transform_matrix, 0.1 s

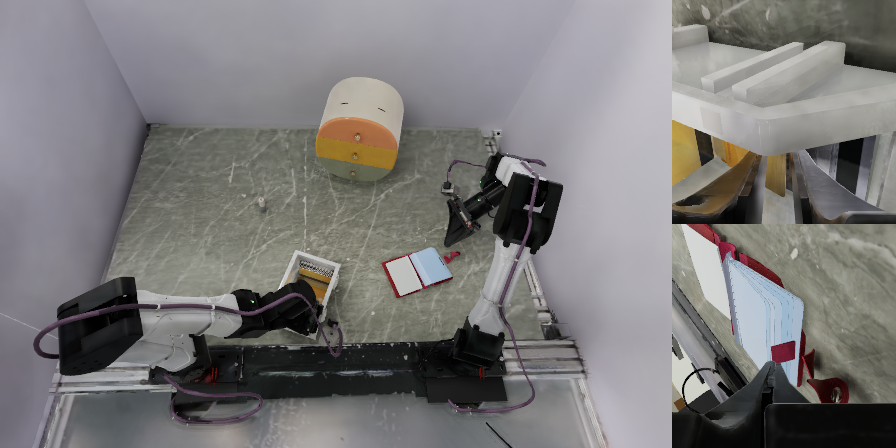R 303 -317 44, -26 72 -65, 22 -61 -76, 0. L 140 64 27, 33 -53 -78, -80 29 -53, 13. Camera -175 35 938, 51 -5 -86, -3 -100 4
right matrix: 0.942 0.216 -0.259 0.303 0.337 -0.609 0.718 -0.317 -0.002 -0.763 -0.646 0.044; gripper: 0.000
left matrix: -0.509 -0.796 0.329 0.140 -0.799 0.293 -0.526 0.064 0.322 -0.530 -0.784 0.027; gripper: 0.013

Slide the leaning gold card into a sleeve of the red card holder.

right matrix: 0.942 0.216 -0.258 0.303 0.336 -0.608 0.719 -0.317 -0.001 -0.764 -0.645 0.045
left matrix: -0.504 -0.800 0.326 0.140 -0.801 0.292 -0.522 0.065 0.323 -0.524 -0.788 0.025
